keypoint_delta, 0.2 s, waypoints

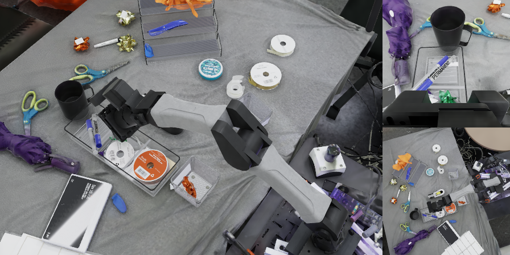R -201 1095 666, -54 78 32, 59 8 81, 25. Camera 1151, 0 85 53, 100 0 0

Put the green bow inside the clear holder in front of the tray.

R500500500505501507494499493
